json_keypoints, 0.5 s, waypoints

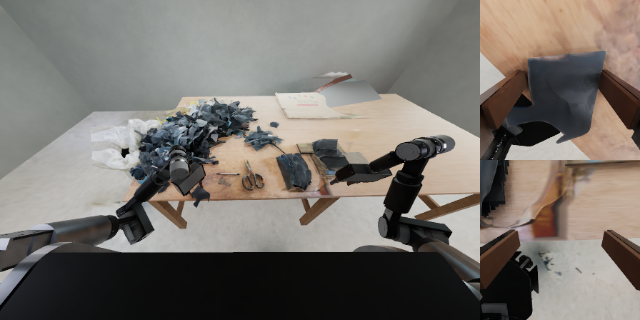R 479 -478 102, 24 1 -97, -2 -100 -2, 74. L 487 234 12, 0 0 -100, 82 -57 0, 64. Base. Camera 135 1 656, 66 0 -75, 0 -100 0
{"right": {"points": [449.6, -479.9, 218.3, 479.3, -431.2, 102.7, 477.8, -525.2, 101.0]}, "left": {"points": [486.8, 234.2, 132.2, 521.0, 210.6, 12.1, 452.3, 258.3, 12.3]}, "base": [0.0, 0.0, 0.000]}

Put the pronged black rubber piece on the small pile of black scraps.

{"right": {"points": [449.6, -479.9, 218.6, 479.3, -431.3, 103.0, 477.8, -525.3, 101.3]}, "left": {"points": [486.6, 234.2, 156.6, 503.8, 222.5, 36.5, 468.5, 247.0, 36.7]}}
